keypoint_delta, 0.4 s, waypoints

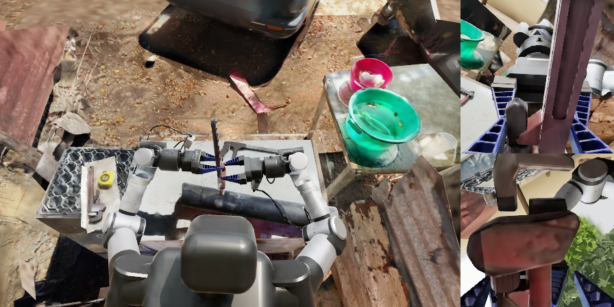R -25 899 374, -98 17 -8, -1 -45 -89, 79. L -38 875 397, 100 0 -3, -2 -53 -85, 56. Camera 1208, 0 89 45, 100 0 0

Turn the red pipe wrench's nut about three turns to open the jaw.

R500507506501498496501502504 L501500499499507512499489484
